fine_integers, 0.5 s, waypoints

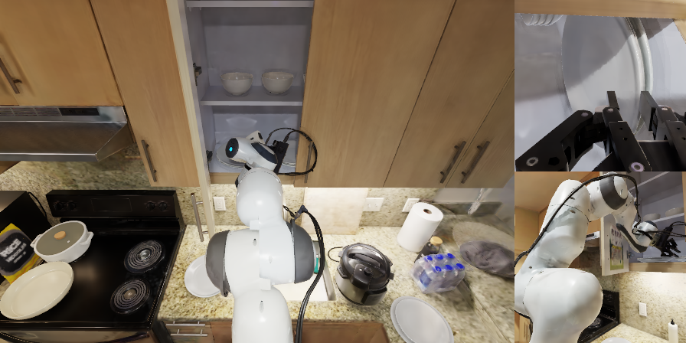R 804 43 703, 73 -46 -51, -43 27 -86, 27. Camera -124 4 1273, 81 13 -57, 16 -99 0
80372,4276,70321,-11545,20820,-11934,2704

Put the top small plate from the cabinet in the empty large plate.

80424,4257,69698,-11526,20907,-11857,2734
